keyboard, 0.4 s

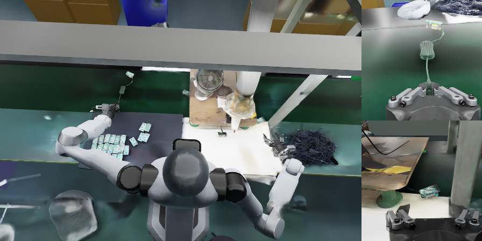R 631 1200 534, -9 42 90, 100 0 10, 81. L -450 1257 803, 9 53 84, 99 1 -11, 9. Camera 1279, 2 89 46, 100 -2 0

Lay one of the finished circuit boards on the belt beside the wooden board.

R> w1 x1 L> a12 f10 w2 q7 x9
